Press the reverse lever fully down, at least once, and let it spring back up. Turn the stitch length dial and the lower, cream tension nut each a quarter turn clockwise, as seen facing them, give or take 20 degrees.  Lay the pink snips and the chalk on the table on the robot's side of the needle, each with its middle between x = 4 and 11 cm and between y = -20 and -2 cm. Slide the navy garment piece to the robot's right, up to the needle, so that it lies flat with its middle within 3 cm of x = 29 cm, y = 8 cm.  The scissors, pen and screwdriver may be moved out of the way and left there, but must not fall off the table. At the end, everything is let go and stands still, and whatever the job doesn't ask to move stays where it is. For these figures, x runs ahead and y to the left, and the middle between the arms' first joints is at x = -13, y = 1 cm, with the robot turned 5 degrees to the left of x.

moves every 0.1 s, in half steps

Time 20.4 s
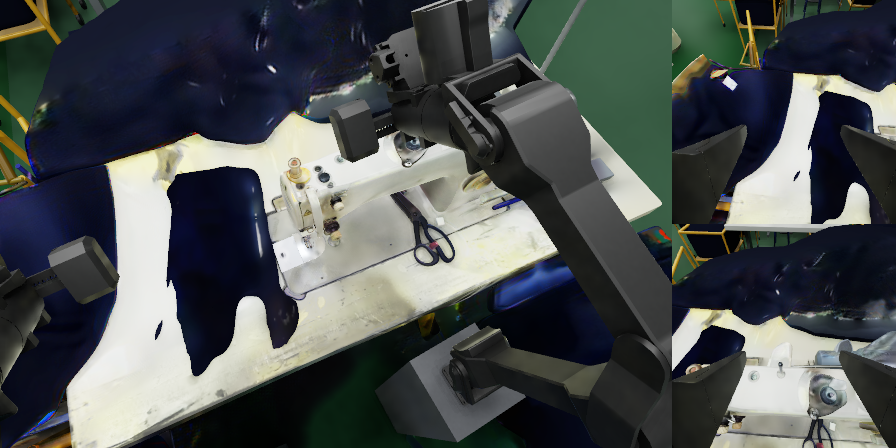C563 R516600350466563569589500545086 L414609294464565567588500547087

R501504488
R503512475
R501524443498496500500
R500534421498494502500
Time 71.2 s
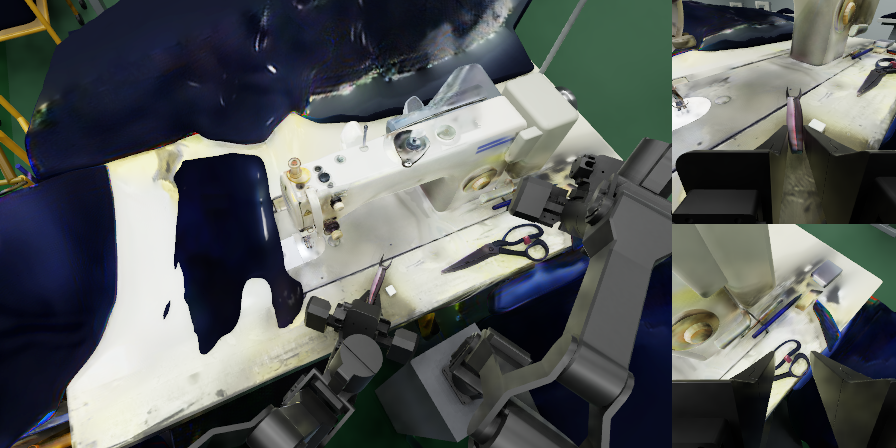C563 R595642332522581554592500461032 L517671303533538586593501464011

L441504431498504502500
L451506448
L477510473
L489516489498500500500
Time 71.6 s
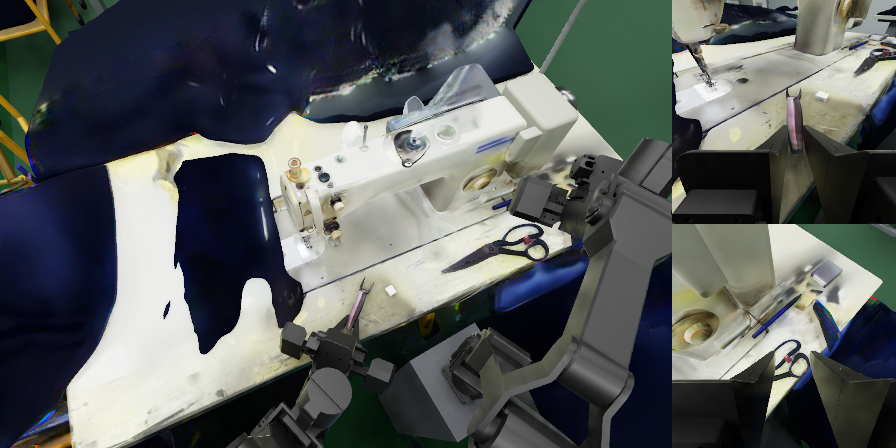C563 R595642332522581554592500461032 L509673295534539586593501463011

L498512498
L500510498
L502506500
hold
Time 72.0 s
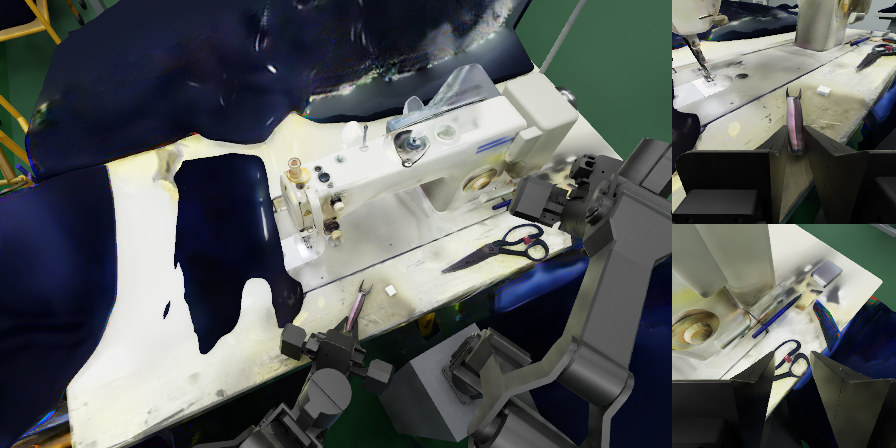C563 R595642332522581554592500461032 L508674294534539586593501463011

hold
hold
hold
L500500498498502500523
L500500500498500500523
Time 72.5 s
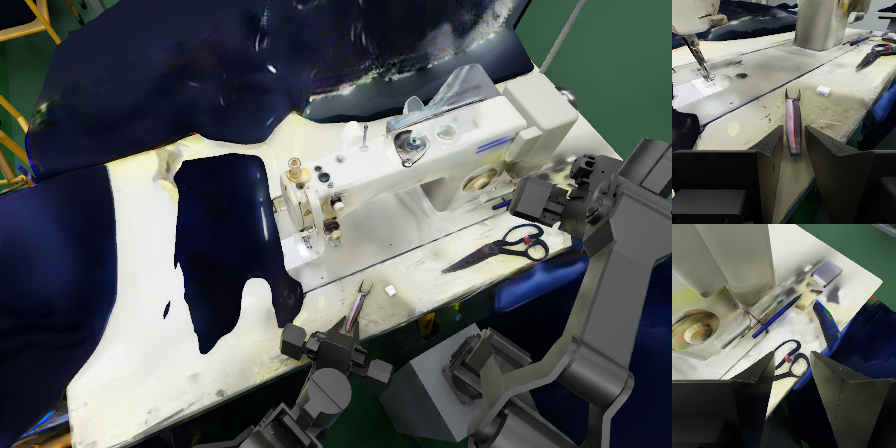C563 R595642332522581554592500461032 L509675294534540585593501462028

L500500500500500500515
hold
hold
hold
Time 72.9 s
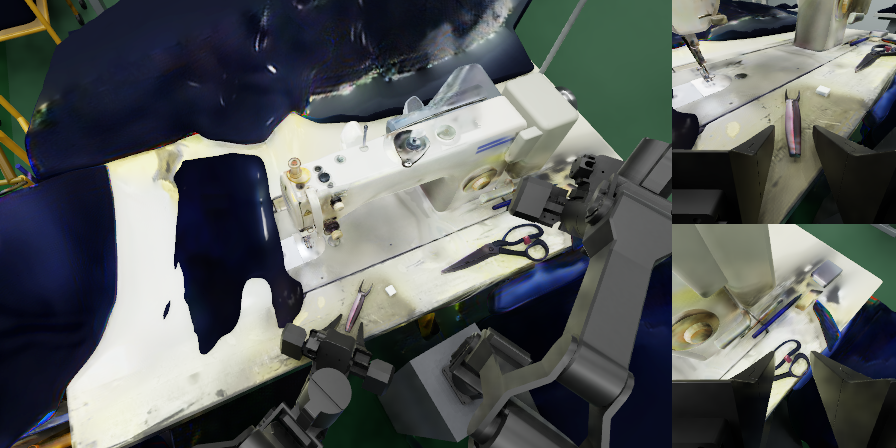C563 R595642332522581554592500461032 L509674294534540585593501462035

hold
L498484496
L493470493
L474450485492504503500
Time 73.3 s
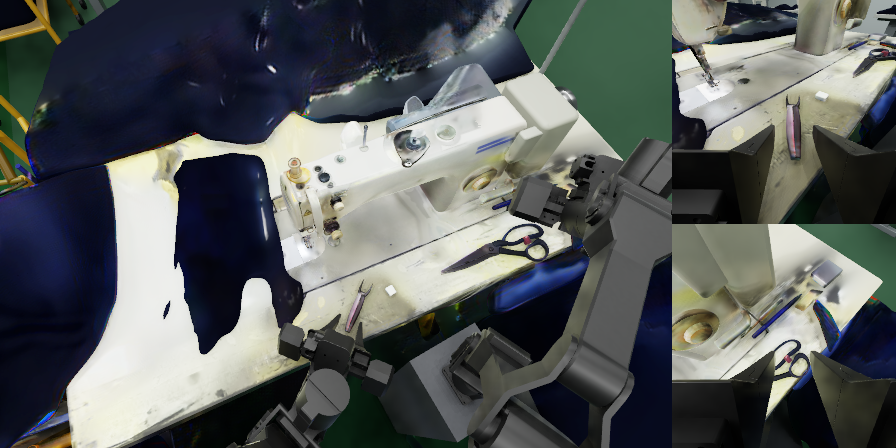C563 R595642332522581554592500461032 L507669294534539585593500462035

L457434477487508506500
L445438475485512508500
L441444475485512508500
L456458483489508505500
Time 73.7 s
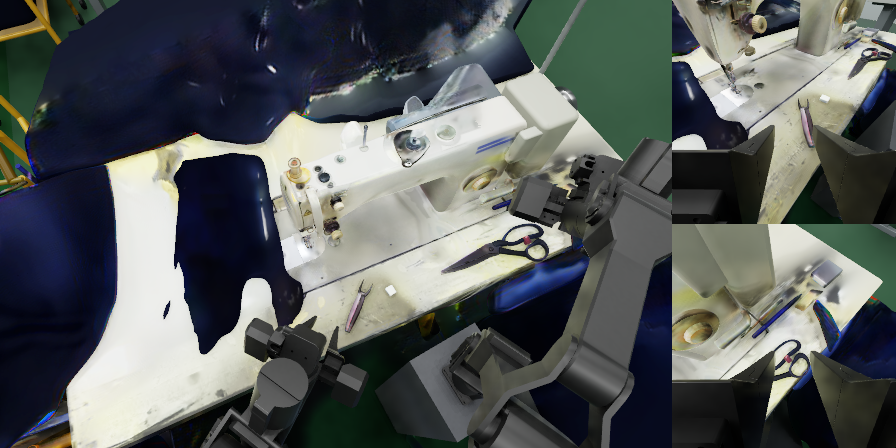C563 R595642332522581554592500461032 L497659289538550577590500456035

L474472487493506505500
L489486495
L498494500
hold
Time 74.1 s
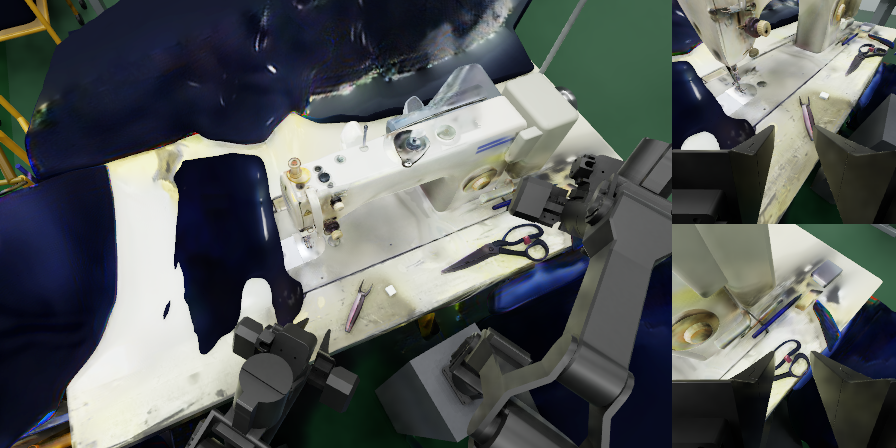C563 R595642332522581554592500461032 L495656288539553576589500454035

hold
hold
hold
hold
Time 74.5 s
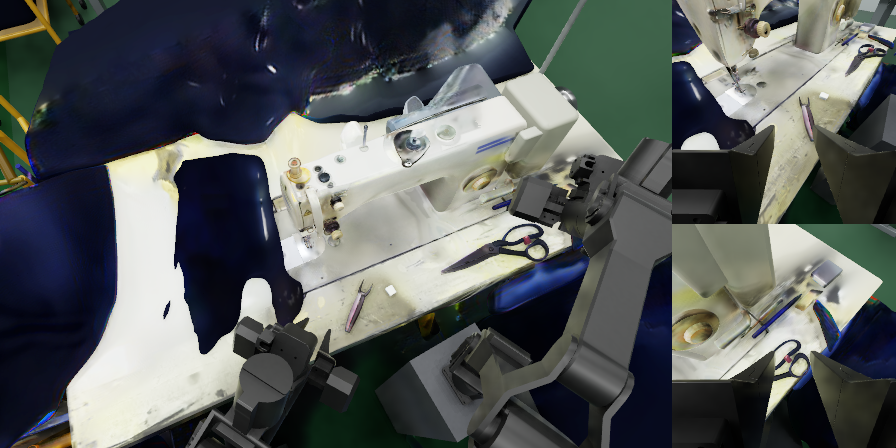C563 R595642332522581554592500461032 L495656288539553576589500454035

hold
hold
hold
hold
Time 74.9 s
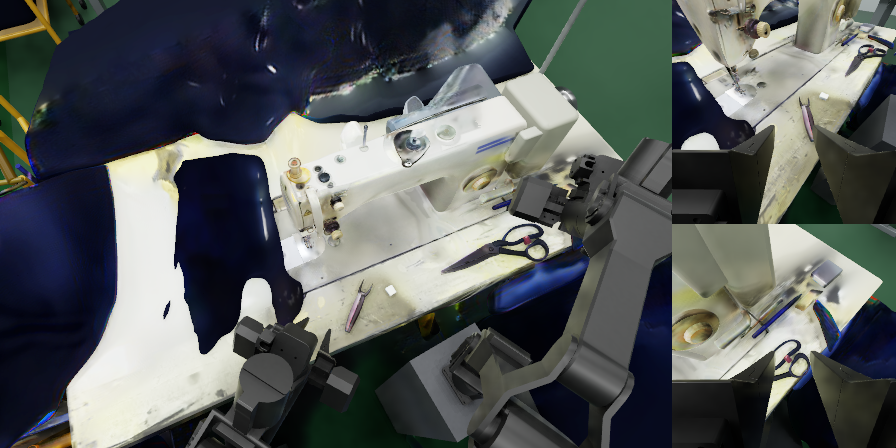C563 R595642332522581554592500462032 L495656288539553576589500454035

hold
hold
hold
hold
